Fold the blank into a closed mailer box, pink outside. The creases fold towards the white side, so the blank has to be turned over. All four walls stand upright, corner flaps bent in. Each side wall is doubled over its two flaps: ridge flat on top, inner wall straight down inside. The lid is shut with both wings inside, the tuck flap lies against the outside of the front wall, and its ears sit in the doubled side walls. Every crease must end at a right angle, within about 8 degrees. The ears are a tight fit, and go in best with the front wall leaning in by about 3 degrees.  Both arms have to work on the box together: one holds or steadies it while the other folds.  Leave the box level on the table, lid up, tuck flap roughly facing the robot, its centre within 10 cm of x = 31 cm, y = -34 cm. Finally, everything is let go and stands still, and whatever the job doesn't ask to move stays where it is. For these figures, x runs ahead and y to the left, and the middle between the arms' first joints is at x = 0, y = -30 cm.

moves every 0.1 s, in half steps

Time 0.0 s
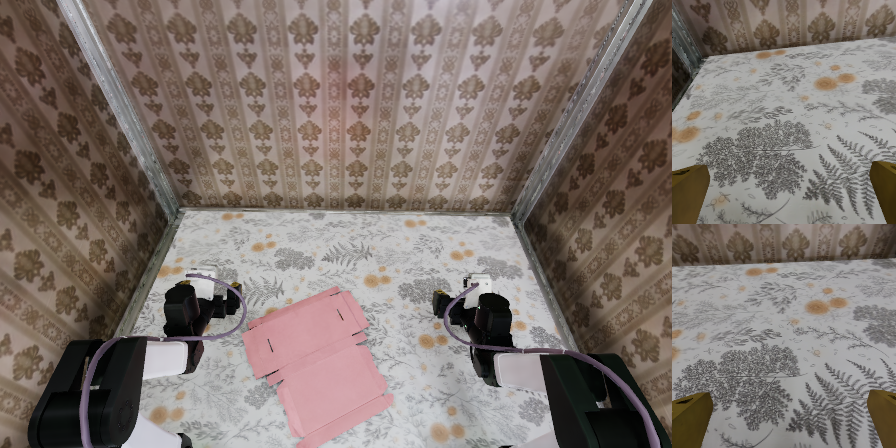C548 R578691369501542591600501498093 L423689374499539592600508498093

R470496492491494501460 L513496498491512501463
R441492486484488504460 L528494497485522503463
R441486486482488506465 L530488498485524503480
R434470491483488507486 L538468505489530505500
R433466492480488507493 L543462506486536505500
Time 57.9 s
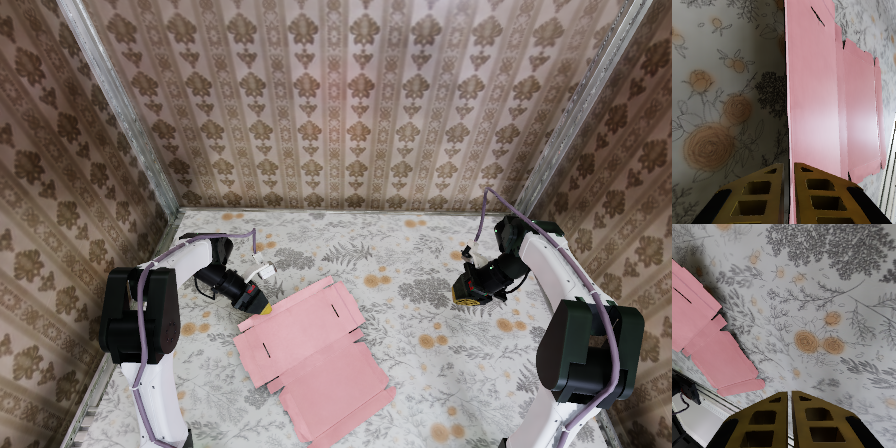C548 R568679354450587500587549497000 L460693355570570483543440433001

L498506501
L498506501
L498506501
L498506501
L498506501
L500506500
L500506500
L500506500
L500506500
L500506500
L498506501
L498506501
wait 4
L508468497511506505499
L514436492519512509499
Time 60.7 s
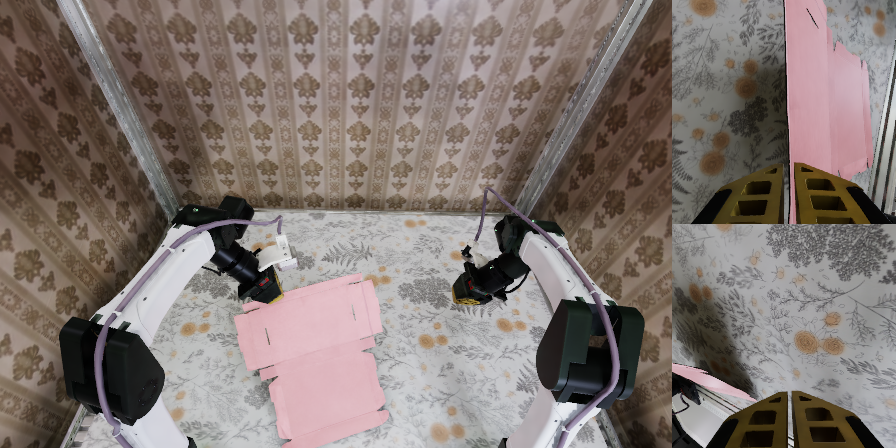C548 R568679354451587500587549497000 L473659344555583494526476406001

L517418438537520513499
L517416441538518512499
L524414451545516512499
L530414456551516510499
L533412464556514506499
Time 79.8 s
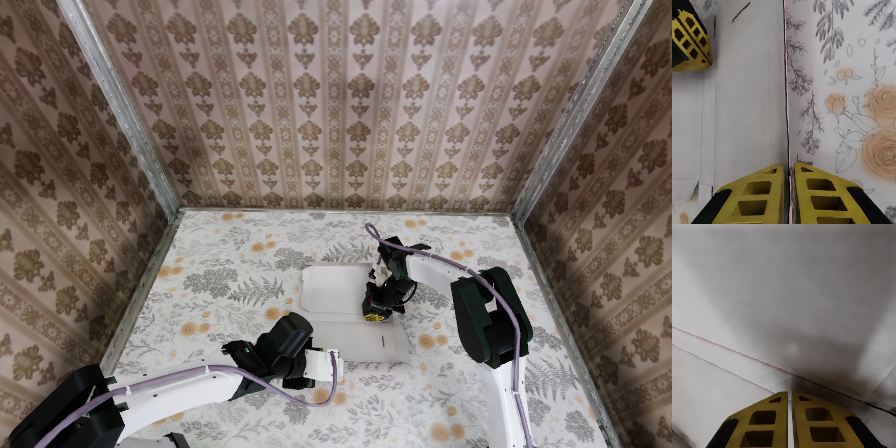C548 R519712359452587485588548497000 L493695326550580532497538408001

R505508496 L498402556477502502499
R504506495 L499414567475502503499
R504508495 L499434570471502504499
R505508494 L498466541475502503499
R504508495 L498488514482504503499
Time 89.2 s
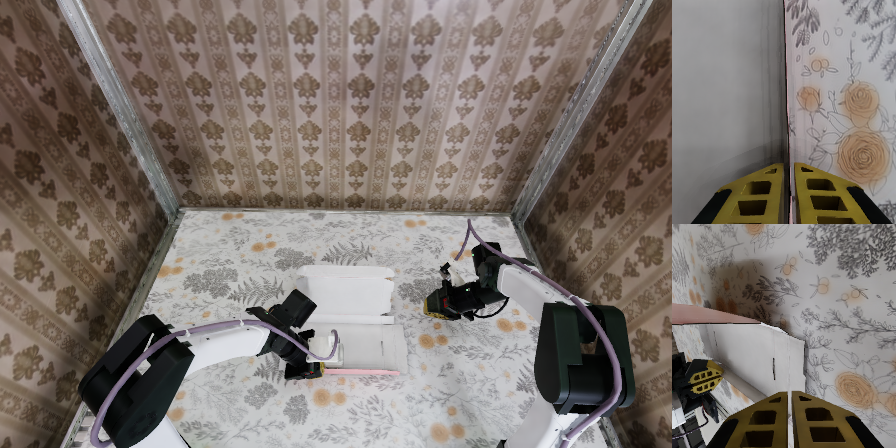C548 R553692354434574510575567497007 L493707323549587494497495400001

R491506504522478506540
R486508508533468511532 L498500501
R481506514542462514507
R477506516546460519500
R477510516546458519500
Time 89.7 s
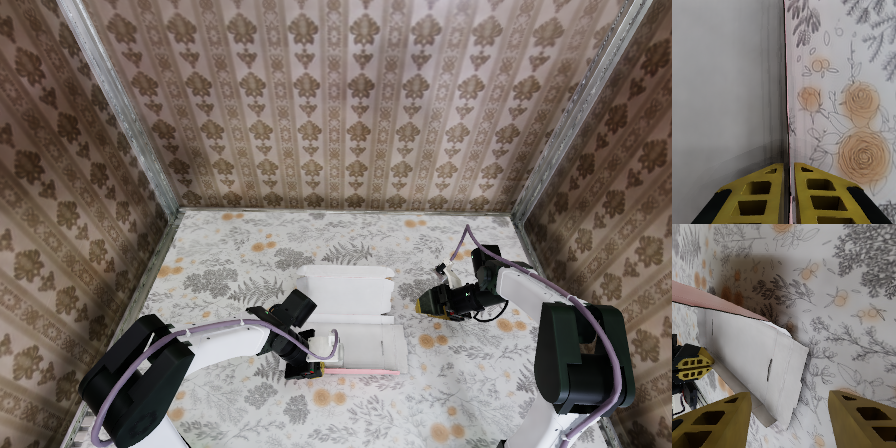C548 R551693355430570512571567521045 L493707323549587494497495400001

R474512516544456520500
R476514515544456520500
R476512515545456522500
R477508516548456522500
R477506519548456522500
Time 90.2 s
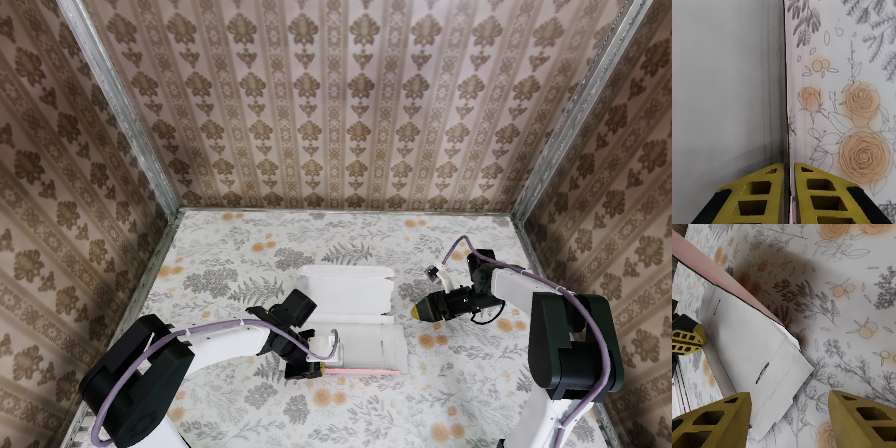C548 R547696355422562508557564552045 L493707323549587494497495400001

R478504521550458521500 L500502503
R476498525551458523500
R477494526552458524500
R475494528552456524500
R475496520549456524500
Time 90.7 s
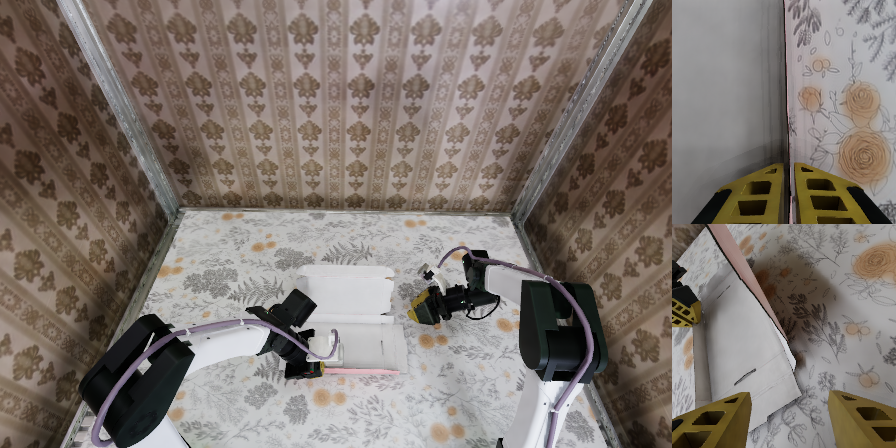C548 R545697359416554505536549580045 L493707323549587494497495400001

R474498511544456523500
R474498504541458522500
R476498500539458524500
R477500499536458523500
R462498498524470520500
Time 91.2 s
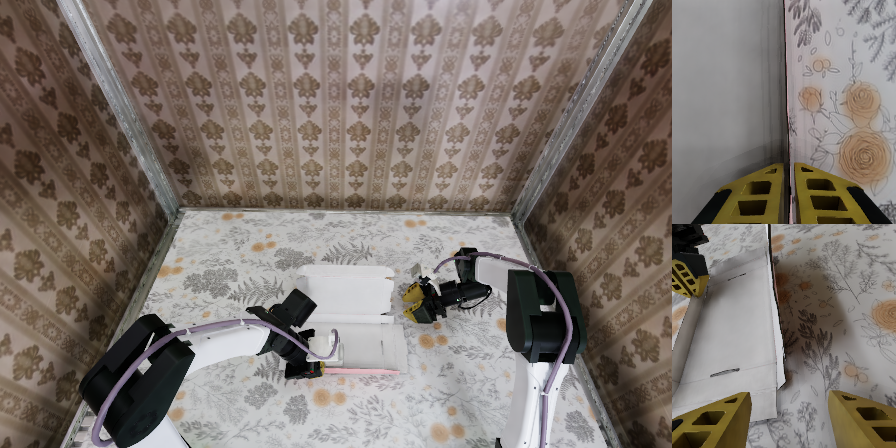C548 R541699361412548497510526596045 L493707323549587494497495400001

R451496493510482517500
R450492489501490514500
R455494496499496513500
R467496502497502512500
R471494504495504511500
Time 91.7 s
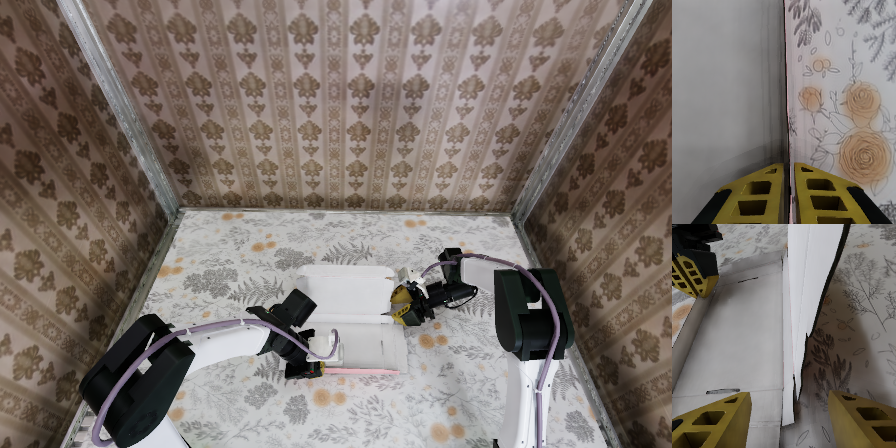C548 R533700359412546492502523597045 L493707323549587494497495400001

R477488506498504511500
R480484507498502511500
R479482505498502511500
R476482505498502511500
R474482504500502510500
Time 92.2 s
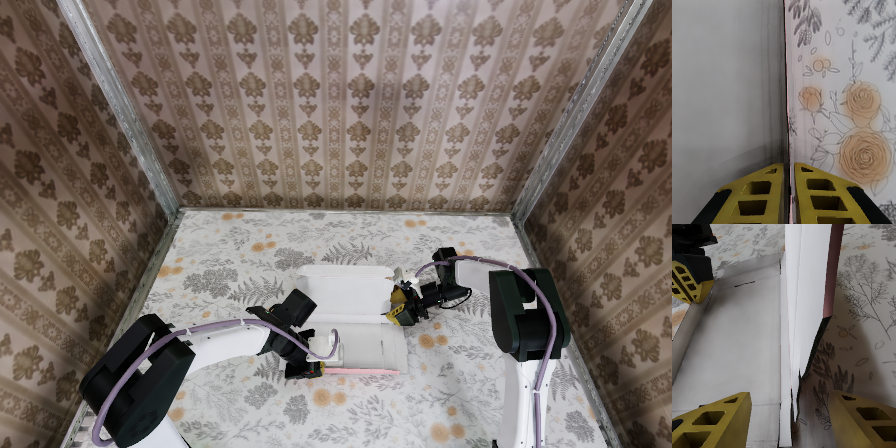C548 R530700360411546492503523597045 L493707323549587494497495400001

R477480502500502510500
R484478504500502510500
R490476507501502509500
R494476505501502509500
R492478503501500509500
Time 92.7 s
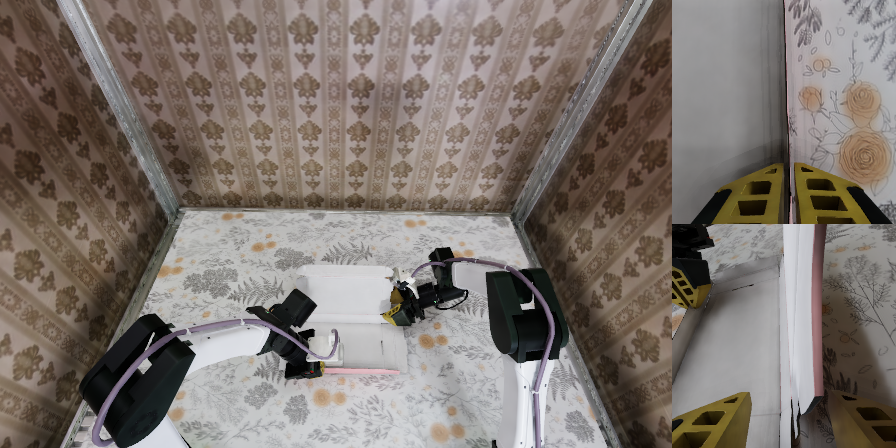C548 R528701360411545492504524597045 L493707323549587494497495400001

R494476502501500509500
R494476502501500509500
R494478502501500509500
R496482501500500507500
R497490502
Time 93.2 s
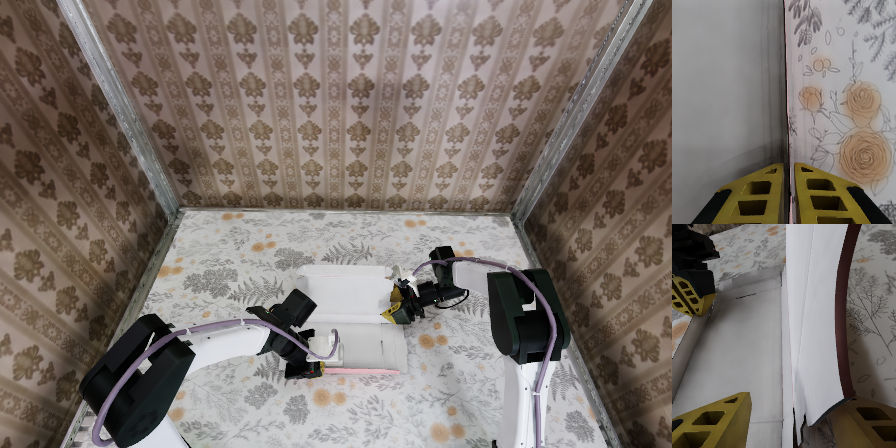C548 R527698360410542493503524597045 L493707323549587494497495400001

hold
hold
hold
R501502502500500500460
R501502502500500500460
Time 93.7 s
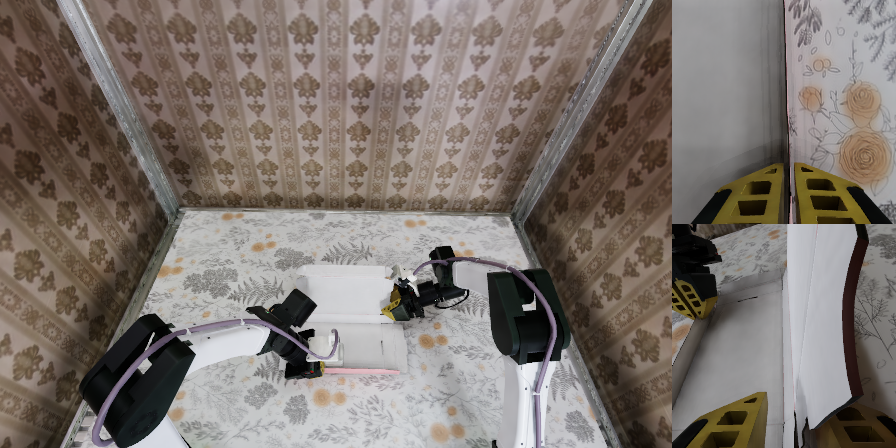C548 R527698360409541493503524597014 L493707323549587494497495400001

R501502502500500500475
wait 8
R500502493496500498499
R499502486492500499499
R501502487494500499499
R500502480492500499499
R501502474489500498499
R500502473487500499499
R499502468486500498499
R500502463484500499499
R500502463484500499499
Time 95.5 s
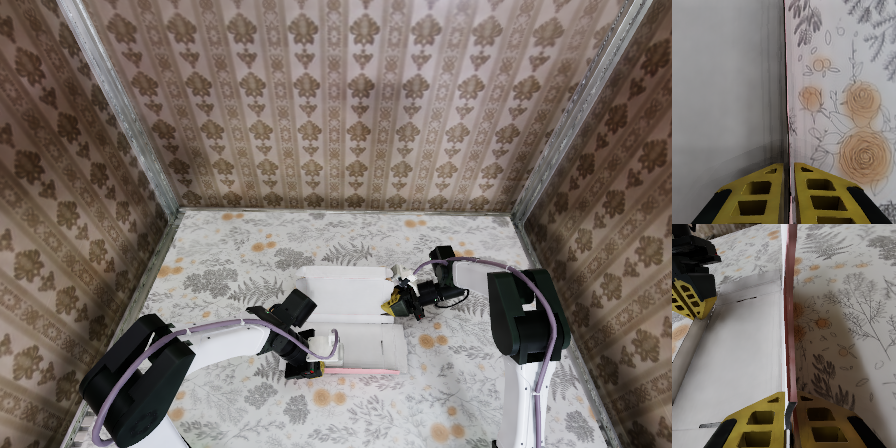C548 R527698360409541493503523597001 L493707323549587494497495400001

R500502463484500499499
R499502464484500499499
R500504466484500499499
R501504470484500499499
R499506478487500499499
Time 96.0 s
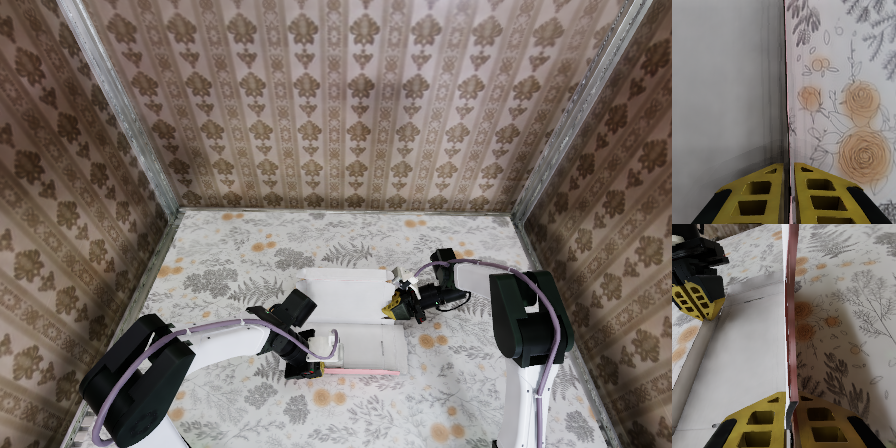C548 R527697357409541491503527596001 L493707323549587494497495400001

R499506486490500500499
R499506491494500499499
R499506498
R500504503
R498502504
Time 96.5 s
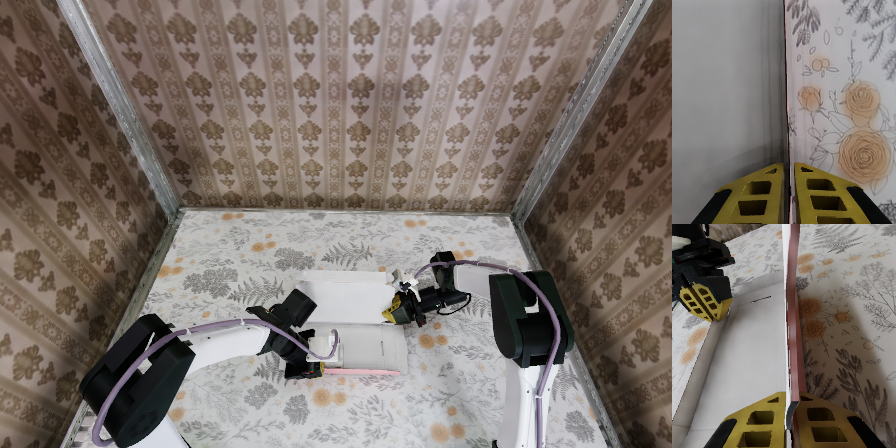C548 R527697355409540490503531595001 L493707323549587494497495400001

R498502504
R500502503
R500502503
R500502503
R500502503
R500502503
R500502503
R500502503
R500502503
R500502503
R500502503
R500502503
R500502503
R500502503
R500502507
R500500510
R501500514
R501500519
R501498519
R500500517
R502502516
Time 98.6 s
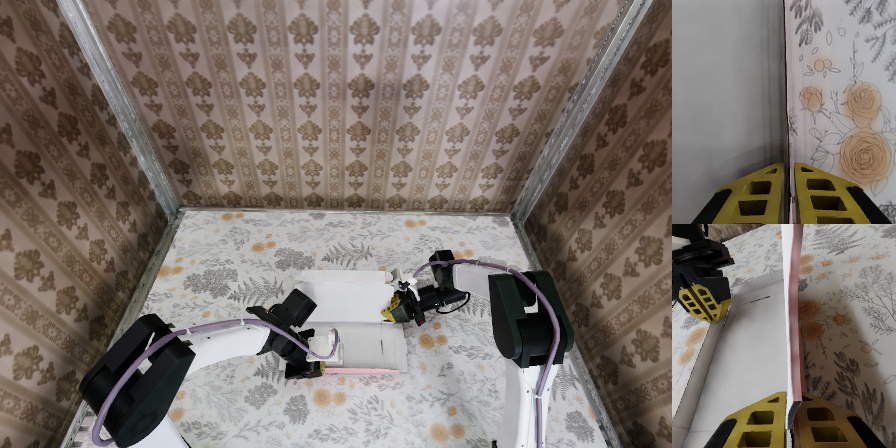C548 R527697356409541490503530595001 L493707324549587494498494400001

R503502515
R503502515
R503502515
R504502512
R505500511
R504500509
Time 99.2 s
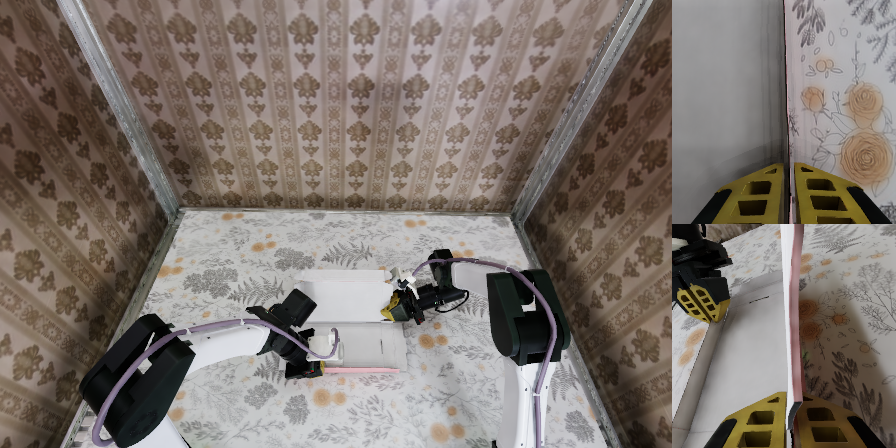C548 R527697357409541489503531595001 L493707324549587494499494400001

R506498508
R505498506
R504498505
R501500504 L499502496
R501498504
R501500504
R501500504
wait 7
R500498507
R501496512
R501496514
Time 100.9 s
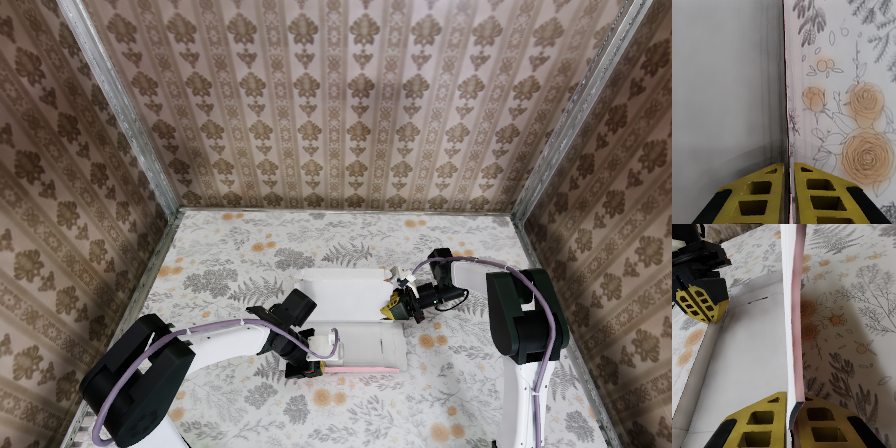C548 R527697358409541489503531595001 L493707324549587495499495400001

R502496516
R501498509
hold
hold
hold
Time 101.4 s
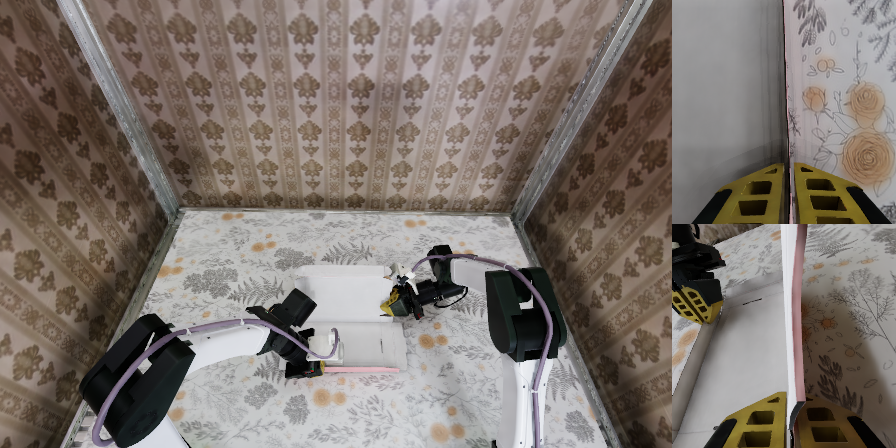C548 R527697360409541490502529596001 L493707324549587495499495400001

R500498497
R500498497
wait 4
L498502497
hold
R500500493497500500523 L498502497
R500500490497500500523 L499502496
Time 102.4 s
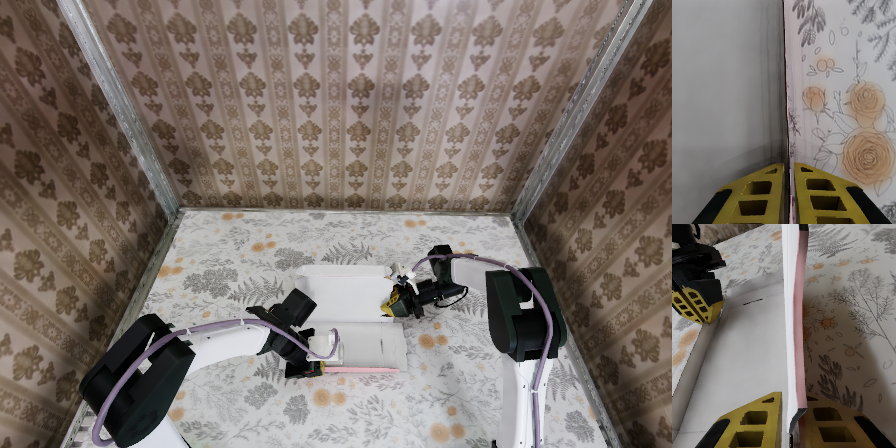C548 R527697360409541490503530595007 L493707324549587495498495400001

R500500490497500500517 L499502496
R499500488
R499500488
R497500490
R499500488
R499500488
R499500488
R497500490
R497500490
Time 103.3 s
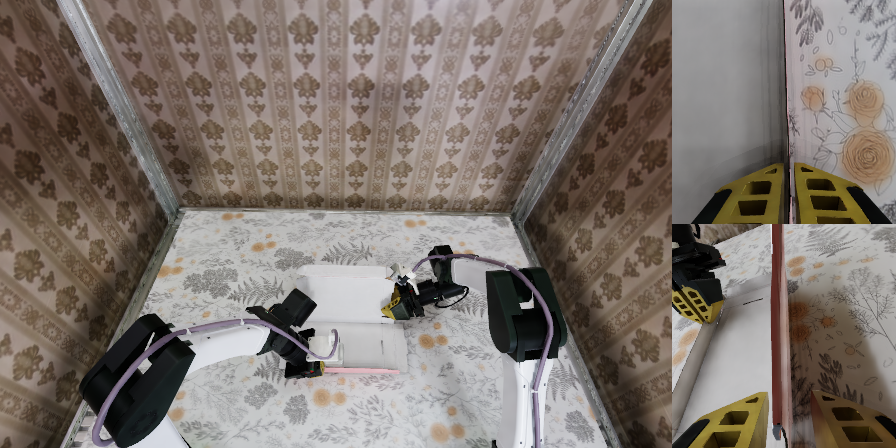C548 R527697360409541490503530595023 L493707324549587495497496400001

R499498491
R498496494
R498494497
R497492500
R498492501
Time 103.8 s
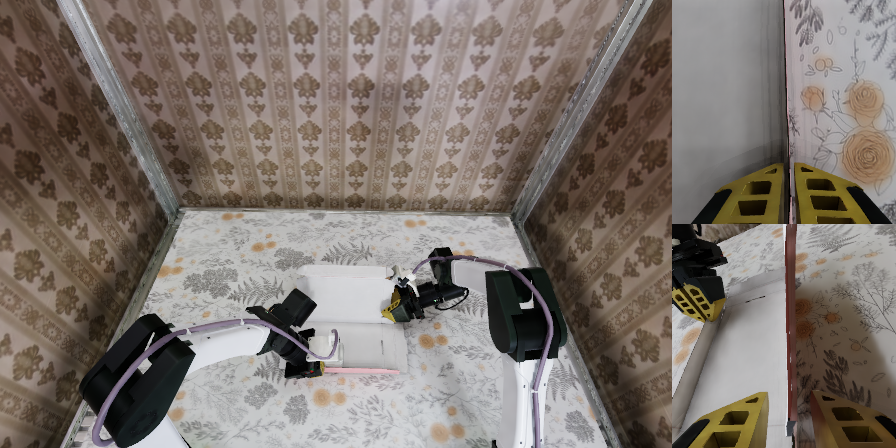C548 R527698359409541489503531595023 L493707324549587495496496400001

R500492503
R501492502
R501496502
hold
hold
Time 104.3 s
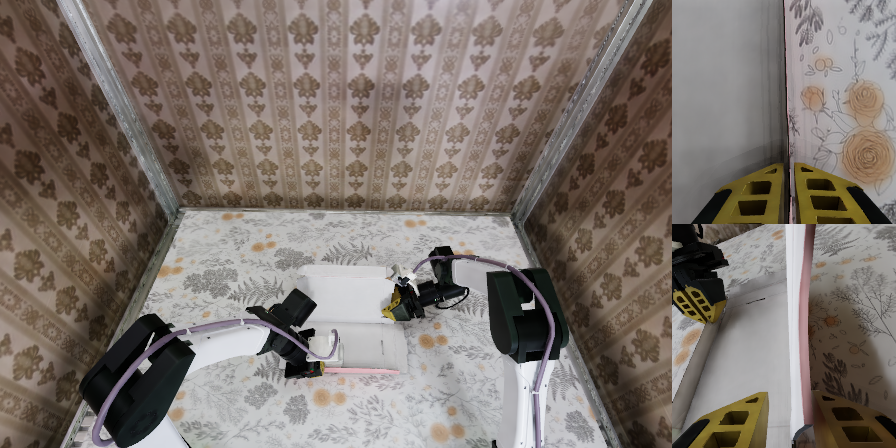C548 R527697359409541490503530595023 L493707324549587495496496400001

hold
R520500500
R540500501
R556498499
R565498505
R551504505490506497476
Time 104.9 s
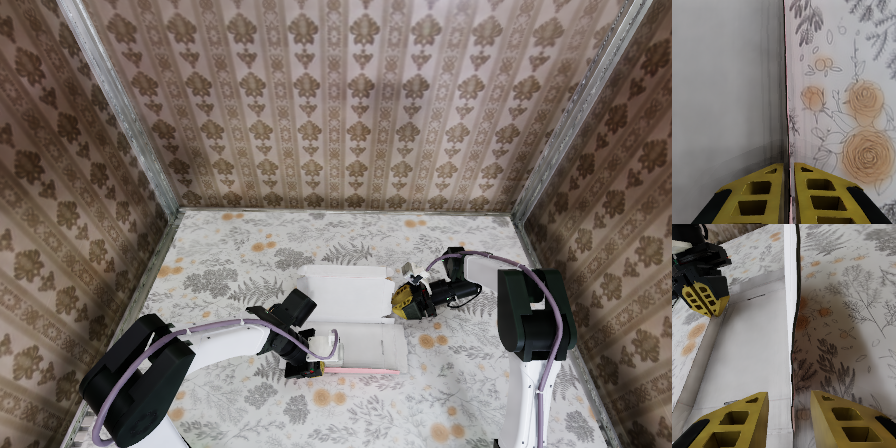C548 R535694360409541492505530595016 L493707324549587495496496400001

R533514501474514491476
R519524499462520488492
R517526500453526487500
R520524503452530485500
R523520511456532483500
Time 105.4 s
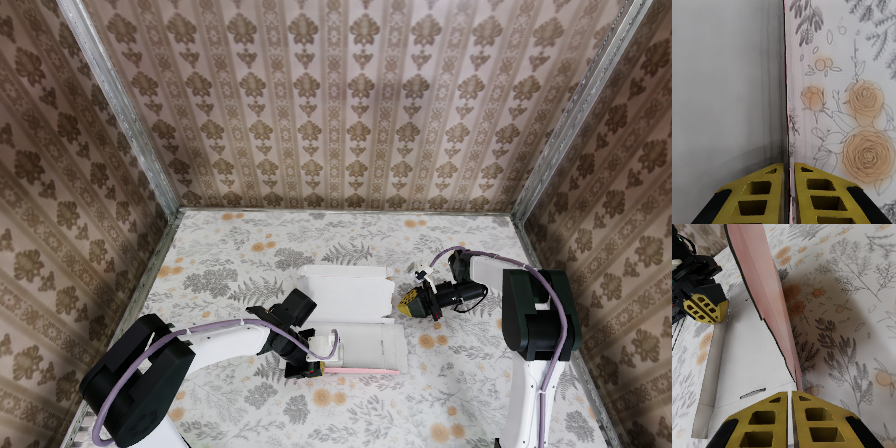C548 R538696359410543493518550585000 L493707324549587495496496400001

R526512519460534482500
R524512520462534481500
R524514520462534481500
R524516520462534481500
R520518520462534481500
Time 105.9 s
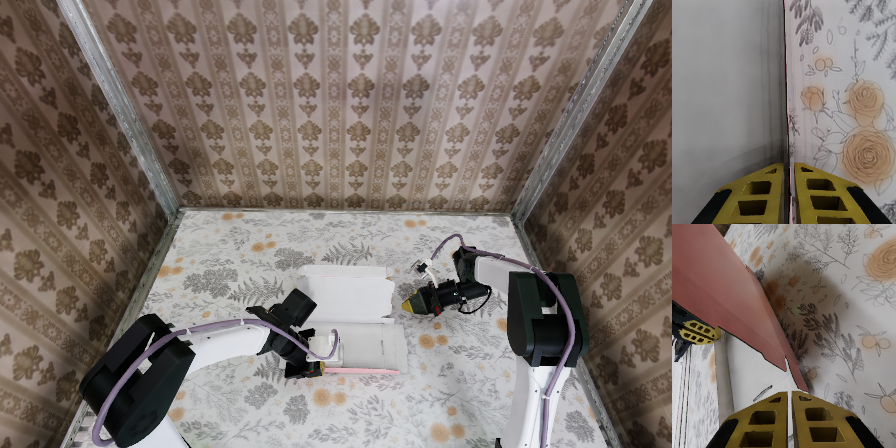C548 R541697360413550498537568564000 L493707324549587495496496400001

R514520519462534481500
R511520519462536481500
R507520520462536481500
R505520521462536481500
R504520522463534480500
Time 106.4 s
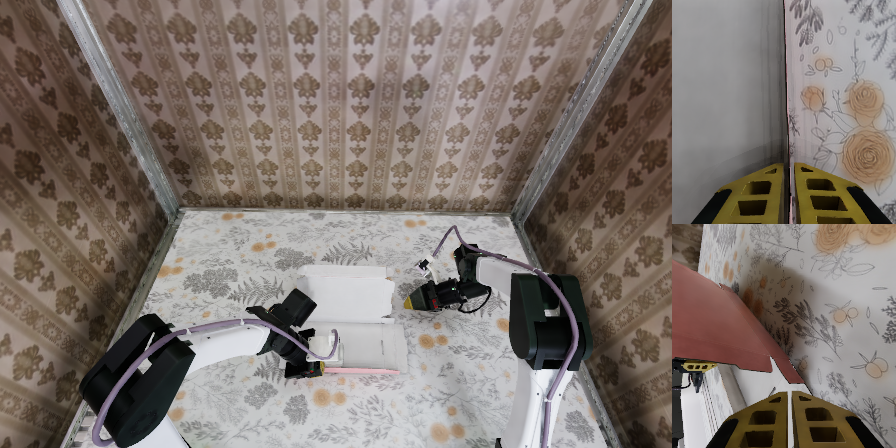C548 R543699362417556501553577537000 L493707324549587495496496400001

R500520520463532480500
R501518522464532481500
R500516524466532480500
R501514529466534480500
R489516530478524484500
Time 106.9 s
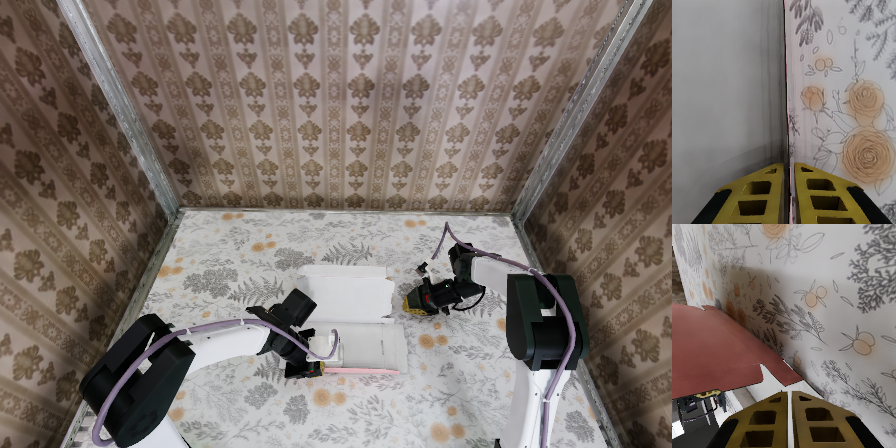C548 R542702362423564499564577502000 L493707324549587495496496400001

R480518527491516487500
R476522525500508490500
R483520524505504494500
R489522523506504495500
R491526519505502494500
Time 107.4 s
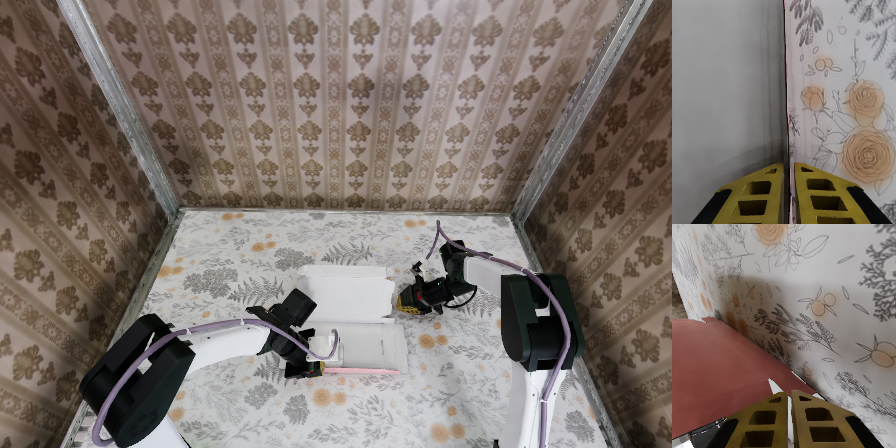C548 R538703363424566499566575495000 L493707324549587495496496400001

R486528515505502494500
R483532510505500494500
R484534509505500494500
R489532513505502494500
R493528515505502494500
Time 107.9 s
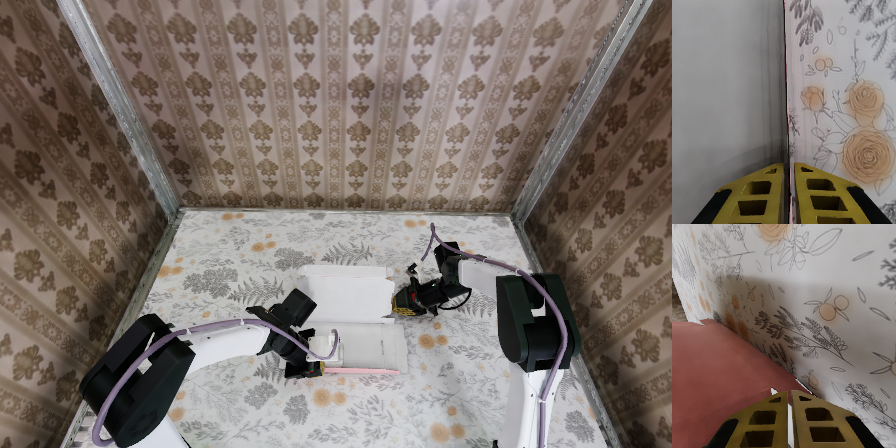C548 R536704363425566499566575495000 L493707324549587495496496400001

R496526515505502494500
R498524514505500494500
R499524513505500494500
R501524512505500494500
R501524512505500494500
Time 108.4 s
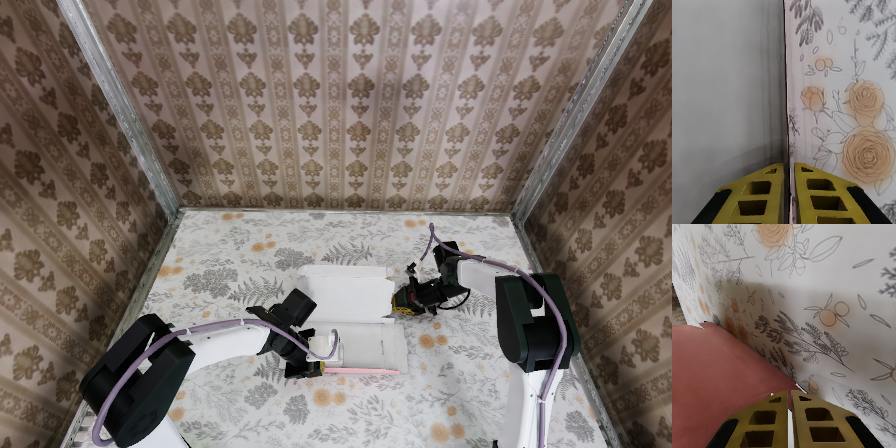C548 R535704364425566501566575496000 L493707324549587495496496400001

R500524510
R501520504
R501518502
R502516499
R500510497
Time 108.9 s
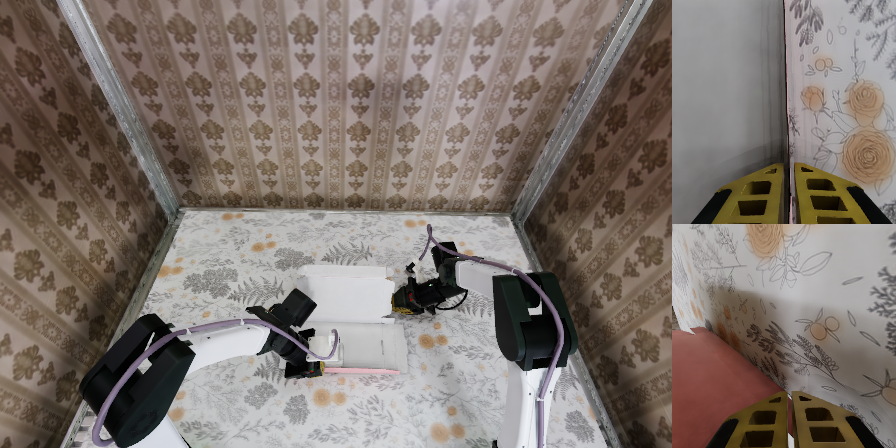C548 R535707365427568502568573497000 L493707324549587495496496400001

R500504497
hold
hold
R499498488
R499498478
R499496471
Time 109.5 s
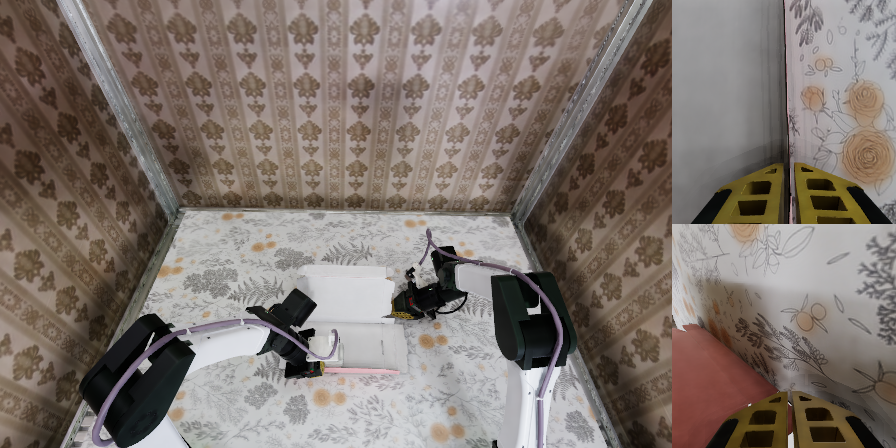C548 R536710361427568499568573495000 L493707324549587495496496400001

R496486474
R494474482510500503500
R494468482510500503500
R493468473507500503500
R492470461
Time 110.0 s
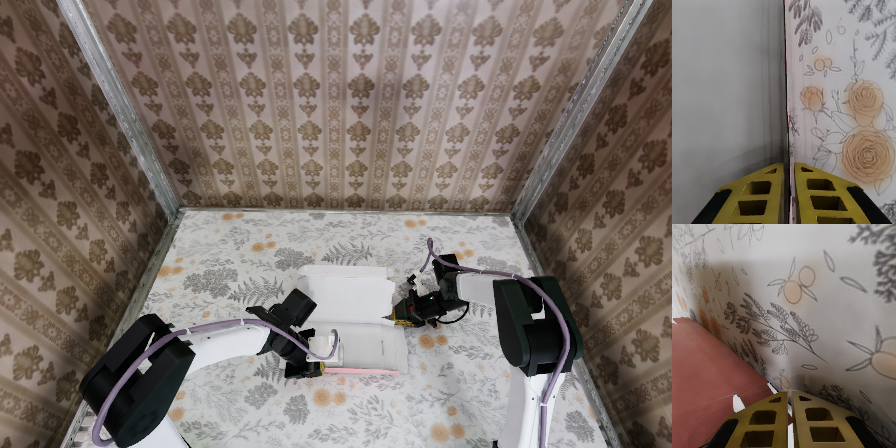C548 R536711358427569503568573497000 L493707324549587494496496400001

R489470454
R486472446
R485474452494496505500
R477476450492496506500 L498500501498494501499
R471478449489496505500 L498500504498492501499
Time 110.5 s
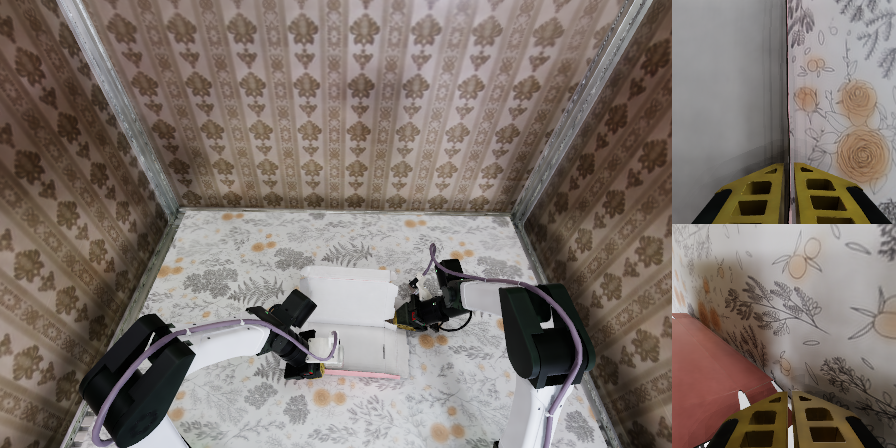C548 R536710356428570507570572501000 L493707323549587493493496400001

R469480446487496507500 L498500504498492501499
R465478449486496508500 L498500504498492501499
R468474466490498507500 L500500503498494501499
R474470481495500506500
R476470488497500507500
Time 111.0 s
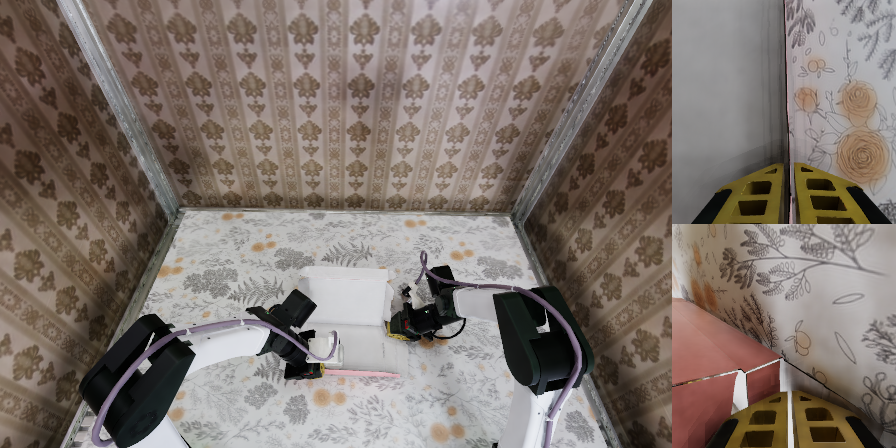C548 R531711349428570501569572497000 L493707323549587493494495400001

R481470491
R486472495
R490472497504500505500
R492472499505500506500
R493472497505498506500
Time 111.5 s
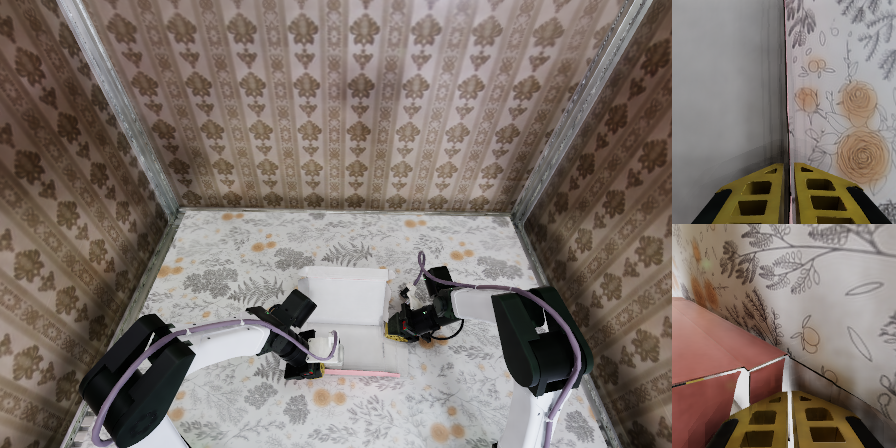C548 R530711348428569500569572495000 L493707323549587493495495400001

R493472497504498505500
R493472500504498505500
R494476502
R496484501
R497492500
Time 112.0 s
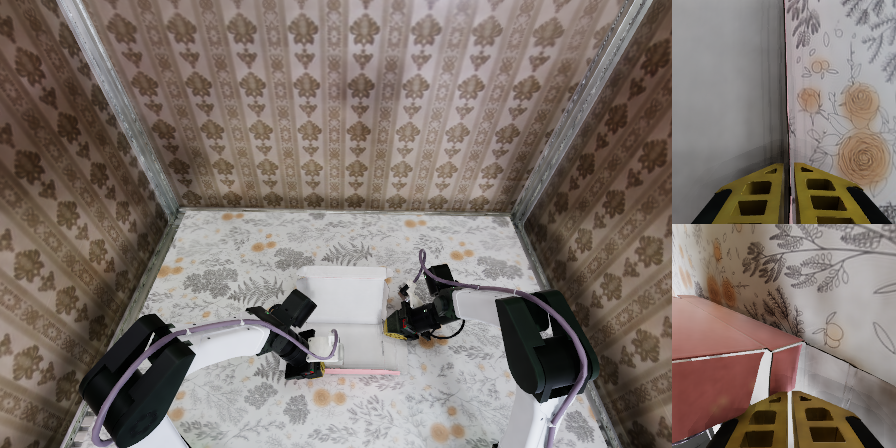C548 R529708348427568502568573498000 L493707323549587494497494400001

hold
hold
hold
hold
R501498504
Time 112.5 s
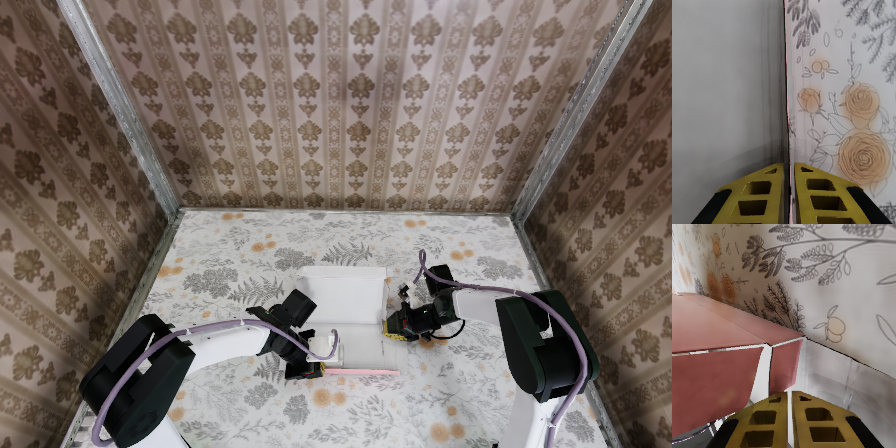C548 R529708348426568501568574497000 L493707323549587494497494400001

R501498504
R501498504
R500498507
R499498506
R501498504
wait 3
R512494496
R525486490
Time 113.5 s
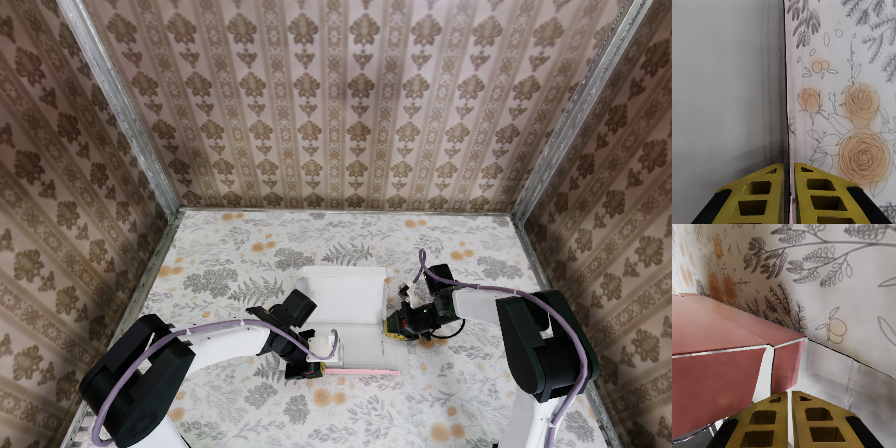C548 R530707348426568501568573496000 L493707323549587494497494400001

R532480482
R539476479
R532474455
R523474429
R515474408
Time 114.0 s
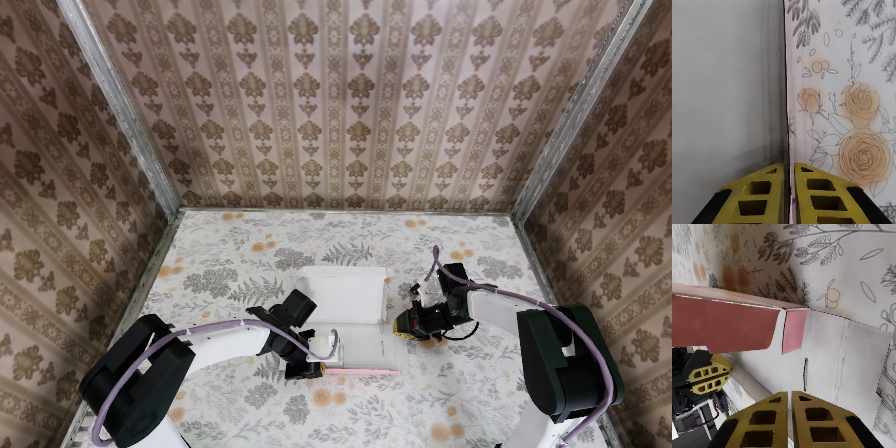C548 R534700344427568504568574498000 L493707323549587494497495400001

R514476403496496501500
R510492404496496501500
R504506403494496499500
R500518401493496500500
R497520404492498499500
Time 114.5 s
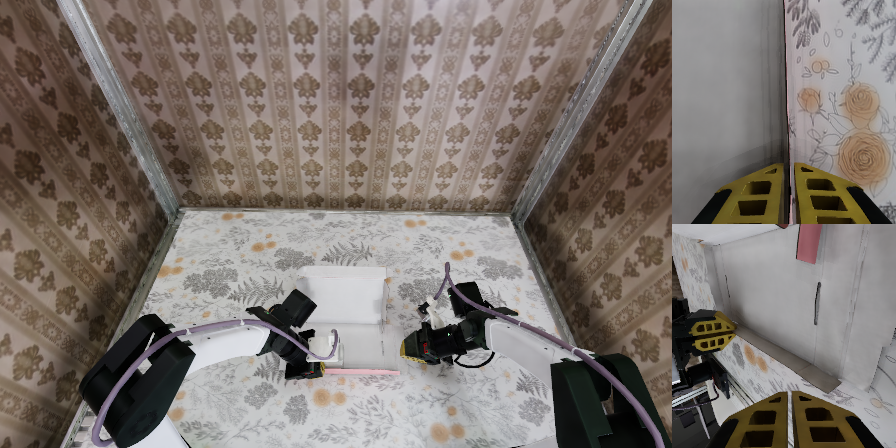C548 R536696328426567504567574499000 L493707323549587494497495400001

R497520406493500500500
R498518418
R500518441
R498530467
R496544484
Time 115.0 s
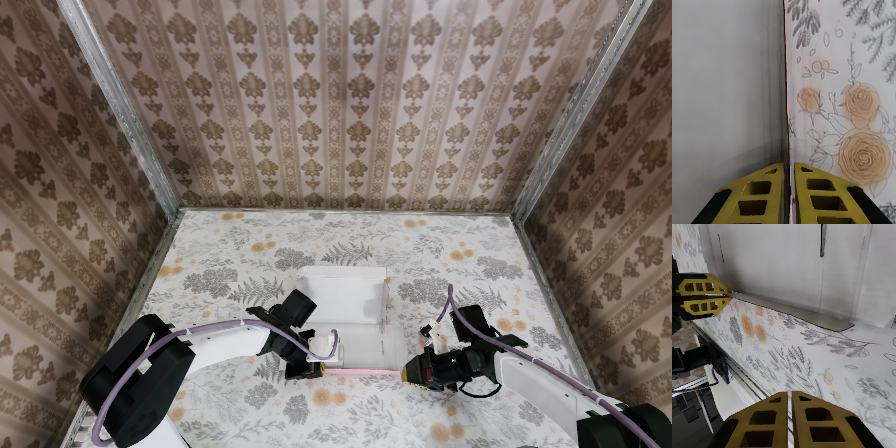C548 R535696315426567502567574498000 L493707323549587494497495400001

R495552489
R496544495
R498540497
R499538498
R499542496
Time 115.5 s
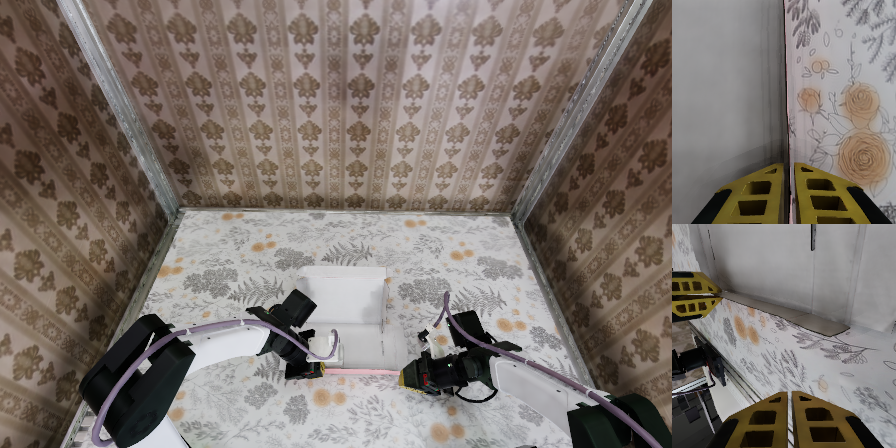C548 R534700315425566502566575497000 L493707323549587494497495400001

R498544494
R498544494
R498542494
R502536496
R502530496
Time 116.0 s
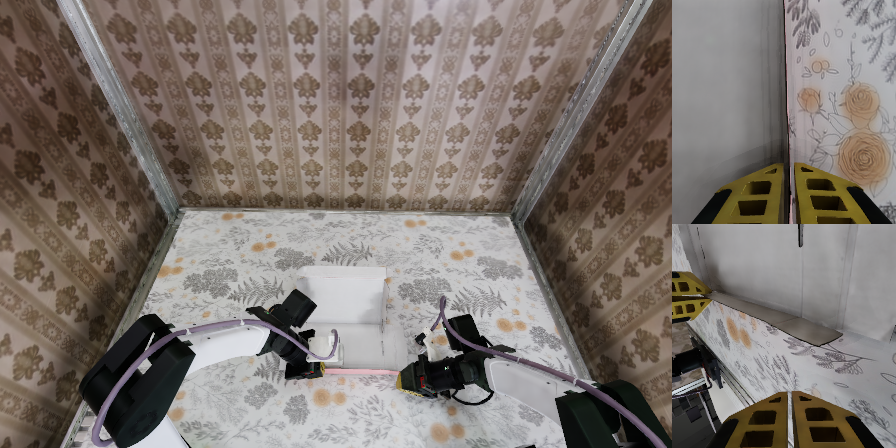C548 R533704315425566501566575497000 L493707323549587494497495400001

R504526495
R504526492
R506526491
R506526491
R504522492
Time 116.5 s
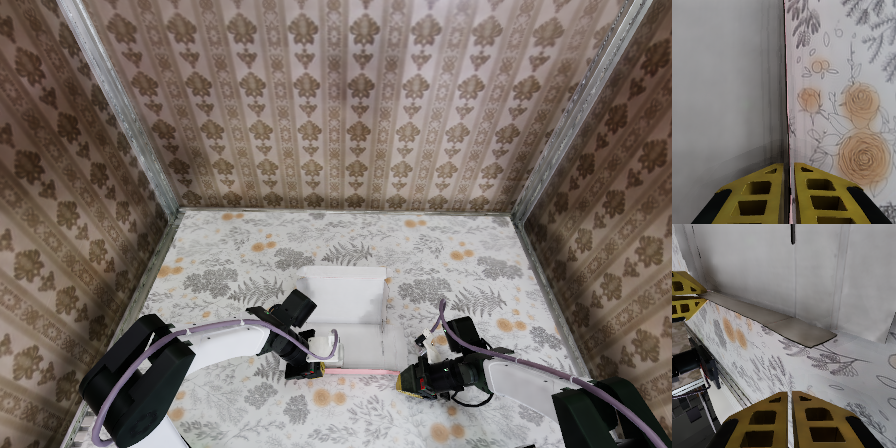C548 R533705314425566501566575496000 L493707323549587494497495400001

R503514498
R502508503
R502504503
hold
hold
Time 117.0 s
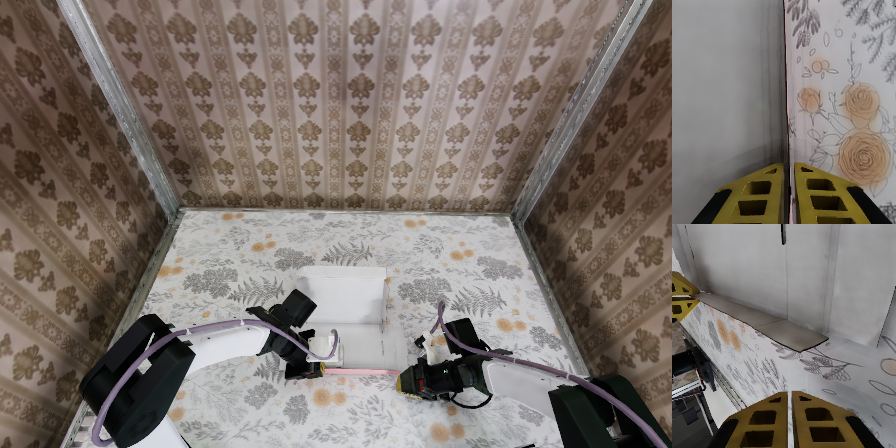C548 R533707314426567502567574497000 L493707323549587494497495400001

hold
hold
R501500512
R501500526
R500498542
R498488558
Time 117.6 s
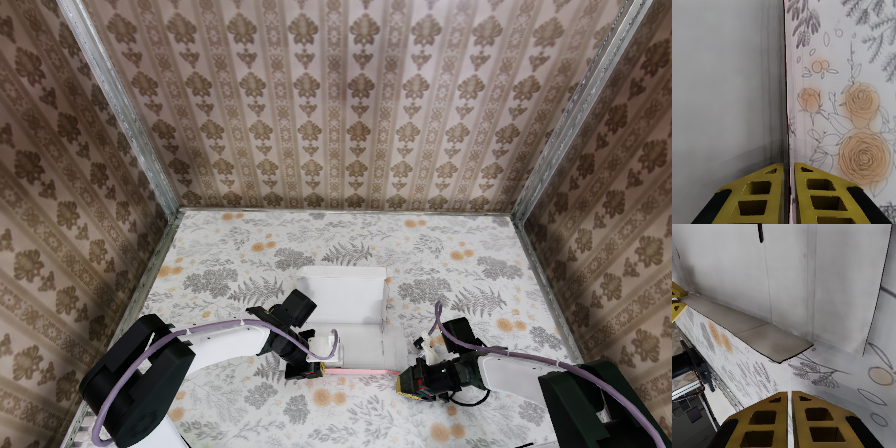C548 R534709315427568499568573494000 L493707323549587494497495400001

R499482567508498501500
R501484563508496501500
R503486555506496501500
R503488549
R503488535
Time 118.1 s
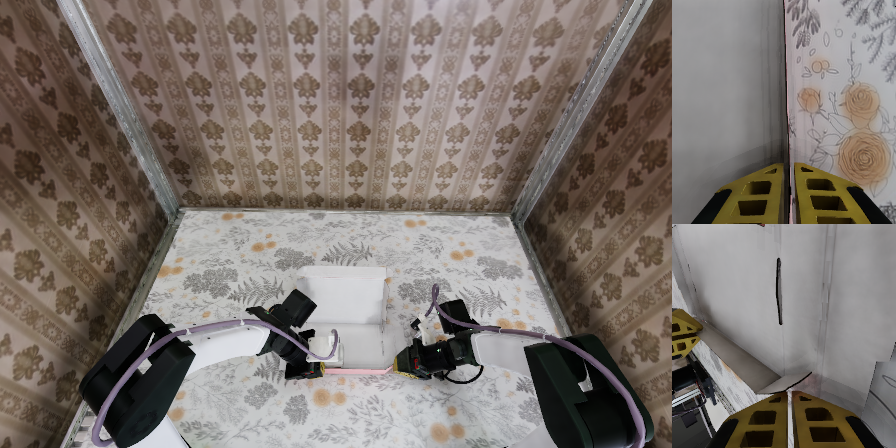C548 R533708326427568502568573497000 L493707323549587494497495400001

R498488528
R492490523
R489490523
R491490519
R489488515
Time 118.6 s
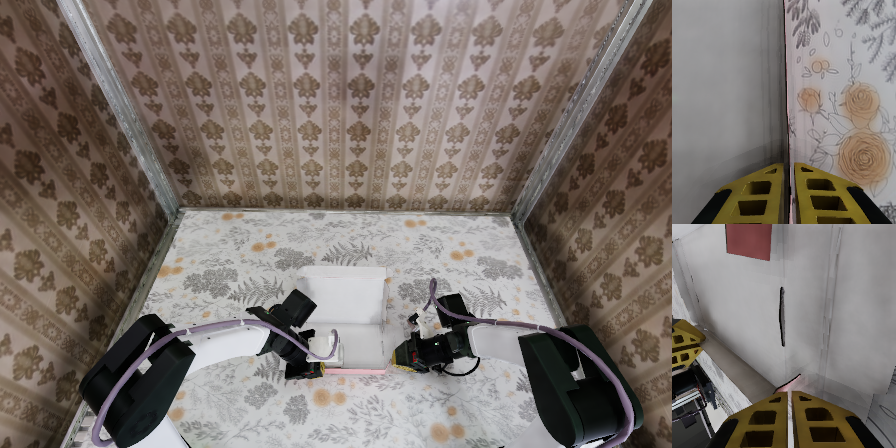C548 R533708329427568502568573497000 L493707323549587494497495400001

R484488512
R479488512
R477490516
R482490520
R488488524
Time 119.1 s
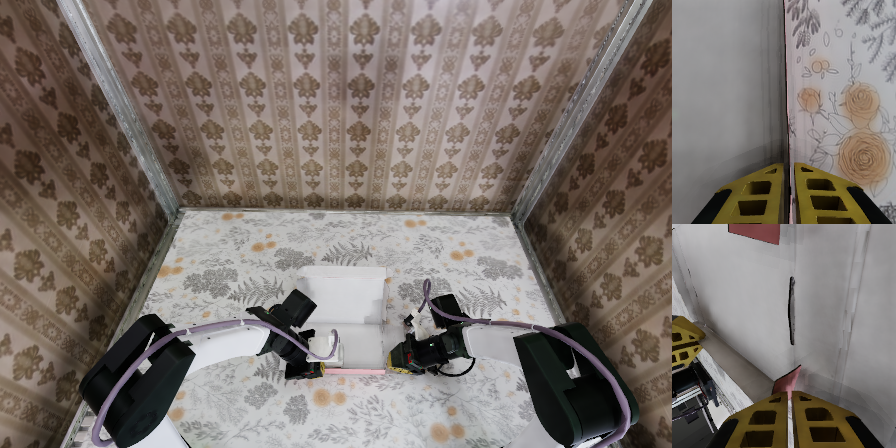C548 R530709328427568499568573496000 L493707323549587494497495400001

R491486526505502504500
R493486525507502503500
R492486523507500503500
R494486522
R494488519
